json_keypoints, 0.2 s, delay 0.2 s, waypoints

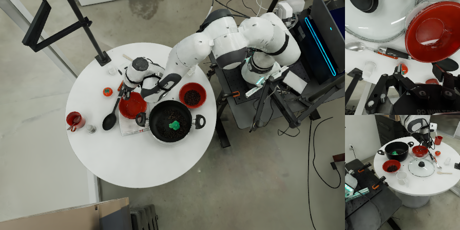R 723 -113 131, 35 -9 -93, 35 93 4, 75. Camera 626 450 1430, -8 -26 -96, -95 31 0
{"arm": {"points": [681.9, -102.1, 243.3, 706.7, -157.6, 129.5, 740.1, -69.0, 133.0]}}

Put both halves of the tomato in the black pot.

{"arm": {"points": [714.9, -123.9, 212.9, 747.0, -180.5, 101.5, 778.0, -91.3, 105.2]}}
